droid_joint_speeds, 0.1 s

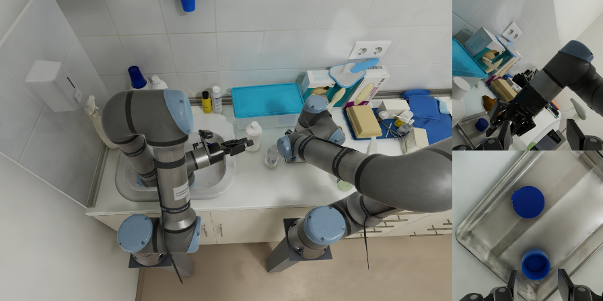R joints -71 -85 -138 -48 90 64, 374 -316 58, -1 0 -100, -71 -71 1, 45. L joints -91 -123 -147 90 21 -45, 320 -84 230, 34 -94 0, -67 -24 71, 60. Camera -195 12 1015, 52 -1 -85, -4 -100 -1

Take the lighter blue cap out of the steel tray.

[0.00, -0.06, -0.04, 0.10, 0.00, 0.00, 0.48, 0.00, 0.00, 0.00, 0.00, 0.00, 0.00, 0.31]
